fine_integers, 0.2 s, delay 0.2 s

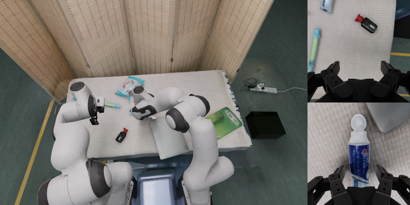R 500 105 24, -1 0 -100, -96 27 1, 62. L 359 369 266, 0 0 -100, -100 -6 0, 85. Camera -146 1 1254, 52 1 -85, -2 -100 -2
50028,10522,2374,18905,-25005,-82,6188,35918,36865,26612,22885,-21467,33,8494

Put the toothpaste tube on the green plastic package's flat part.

50188,10599,2232,18908,-25008,-80,1785,35918,36865,26608,22885,-21467,32,8493
